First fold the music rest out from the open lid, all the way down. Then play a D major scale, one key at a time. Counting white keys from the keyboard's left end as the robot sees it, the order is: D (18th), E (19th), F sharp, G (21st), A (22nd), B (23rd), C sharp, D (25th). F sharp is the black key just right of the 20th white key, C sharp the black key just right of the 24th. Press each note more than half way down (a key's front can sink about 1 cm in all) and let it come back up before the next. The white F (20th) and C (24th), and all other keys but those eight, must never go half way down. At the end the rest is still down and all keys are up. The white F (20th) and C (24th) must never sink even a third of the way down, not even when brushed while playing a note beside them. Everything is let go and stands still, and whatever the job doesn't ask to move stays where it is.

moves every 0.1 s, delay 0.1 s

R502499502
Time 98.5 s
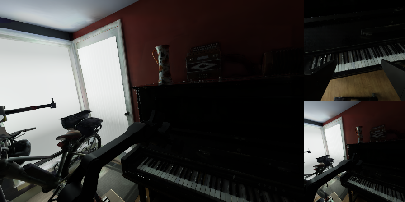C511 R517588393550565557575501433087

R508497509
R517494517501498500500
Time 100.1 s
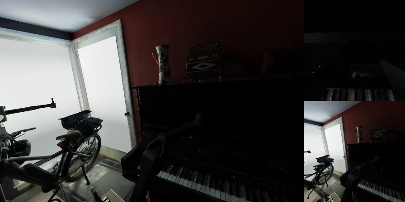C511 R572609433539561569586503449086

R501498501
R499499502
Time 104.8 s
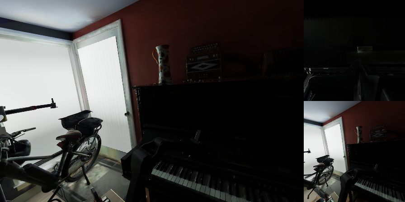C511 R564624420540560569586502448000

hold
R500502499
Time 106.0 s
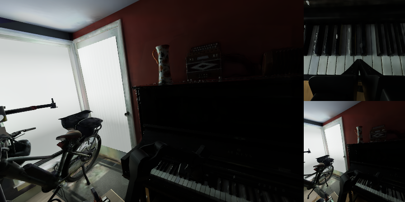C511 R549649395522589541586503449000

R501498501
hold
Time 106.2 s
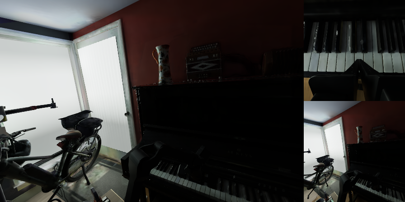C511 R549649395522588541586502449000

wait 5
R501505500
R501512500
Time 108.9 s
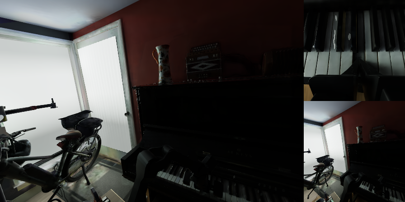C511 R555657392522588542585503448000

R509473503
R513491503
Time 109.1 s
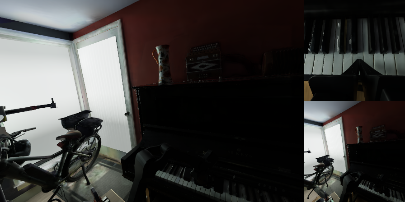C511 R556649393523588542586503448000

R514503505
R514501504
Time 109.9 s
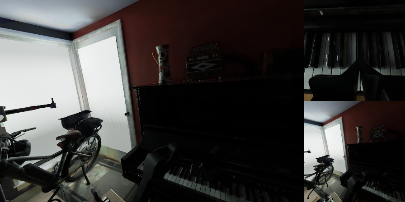C511 R567651397522588542585503448000

R501515500
R501512500
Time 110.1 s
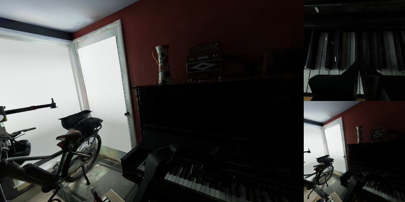C511 R567653397522588542585503448000

R500508500
R499494499
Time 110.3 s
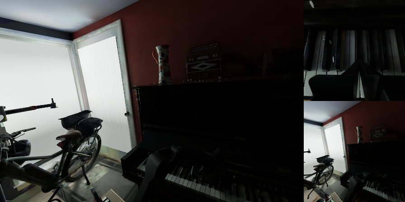C511 R567655397522588542585503448000

R499481497
R498485493
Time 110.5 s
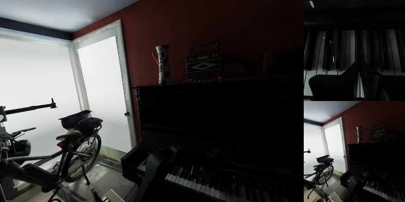C511 R567651397522588542585503448000

R498496487
R497504484
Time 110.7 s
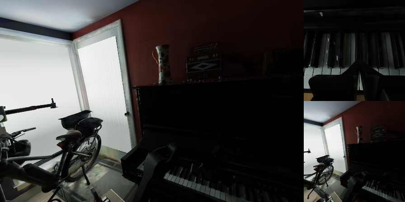C511 R567650394522588542585503448000

R498504484
R498503485
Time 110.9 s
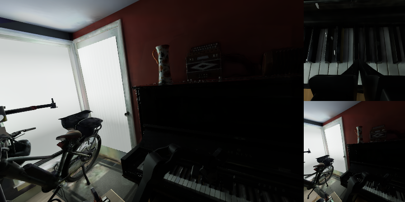C511 R566651390522588542585503448000

R497503486
R497502487
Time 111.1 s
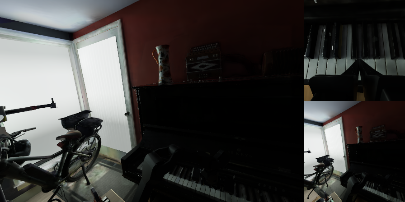C511 R565651388522588542585503448000

R499508491
R500513496
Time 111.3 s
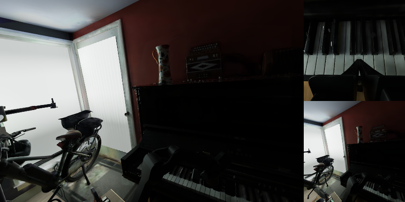C511 R565651386522588542585503448000

R500516499
R499516499
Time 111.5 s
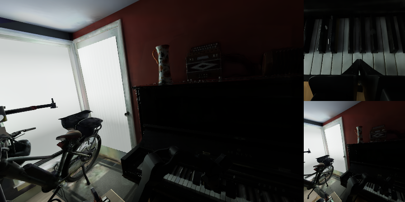C511 R565654386522588542585503448000

R499512499
R500508499
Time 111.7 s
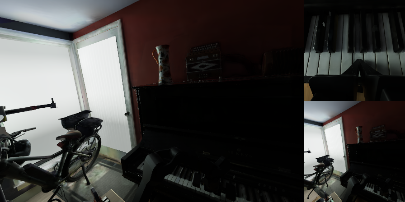C511 R565657386522588542585503448000

R500505499
R500493500
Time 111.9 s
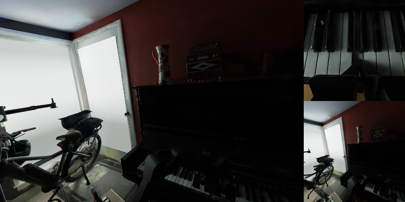C511 R565658386522588542585503448000

R501480499
R506484496
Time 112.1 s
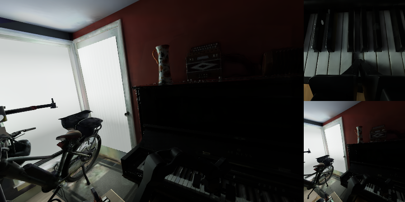C511 R566653386522588542586503448000

R510495493
R513501491
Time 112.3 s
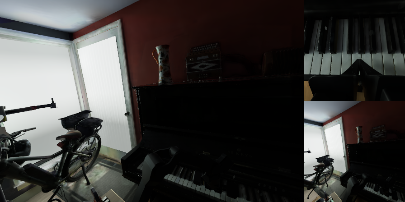C511 R568653385522588542585503448000

R510501494
R505507497
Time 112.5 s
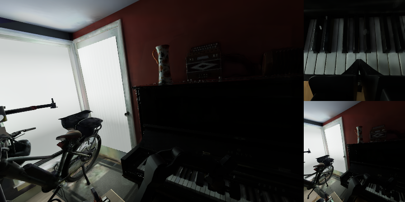C511 R570653383522588542585503448000

R502513499
R500516500
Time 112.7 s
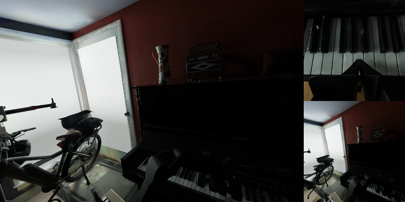C511 R570656383522588542585503448000

R500511499
R499508500
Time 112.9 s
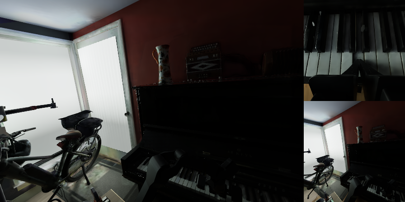C511 R570657383522588542585503448000

R500493500
R500480500
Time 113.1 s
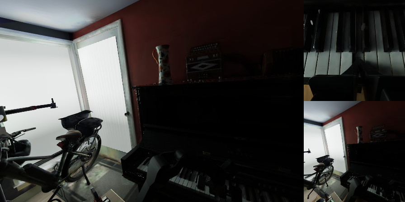C511 R570656383522588542585503448000

R506484496
R510495493
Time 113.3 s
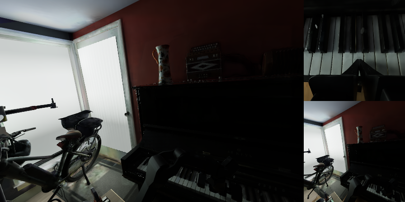C511 R571652383522588542586503448000

R512502491
R510501493
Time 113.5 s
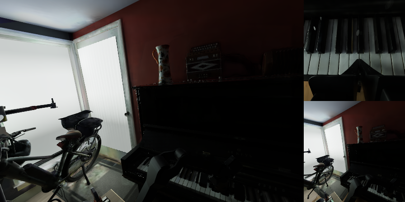C511 R574653381522588542585503448000

R506507497
R502512499
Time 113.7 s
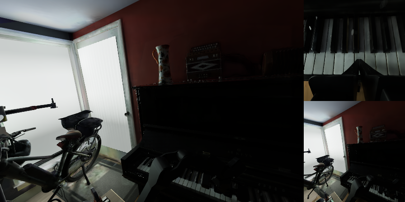C511 R575653380522588542585503448000

R500516499
R500512499
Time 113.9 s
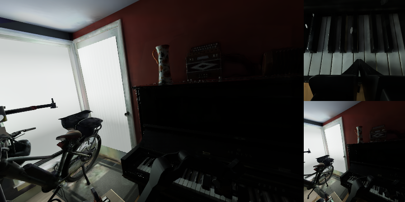C511 R575656380522588542585503448000

R500508500
R502486500
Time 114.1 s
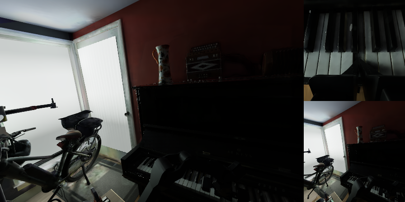C511 R575658380522588542585503448000

R504468500
R510473502
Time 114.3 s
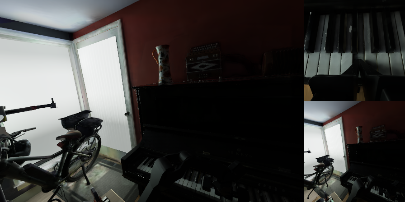C511 R576650381522588542585503448000

R512491504
R514502505
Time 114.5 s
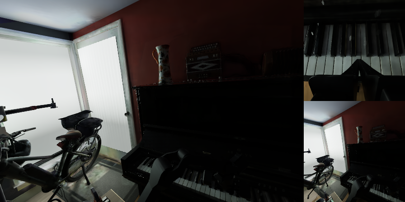C511 R579650382522588542585503448000

R514502504
R514501504
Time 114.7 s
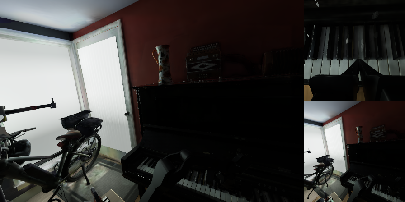C511 R581650382522588542585503448000

R513501504500501500500
R514501505
